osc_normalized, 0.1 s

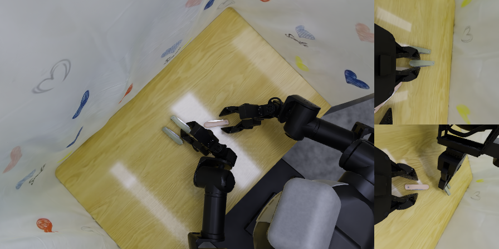R 362 -154 40, 47 51 -72, 74 -67 0, 45. L 457 -43 38, 71 0 -70, 0 -100 0, 25. Camera 359 62 1412, 7 -9 -99, -76 -65 0

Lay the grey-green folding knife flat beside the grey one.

[0.003, 0.000, -0.023, 0.000, 0.000, 0.000, 0.01, 0.003, 0.007, -0.013, 0.002, -0.004, 0.000, 0.93]
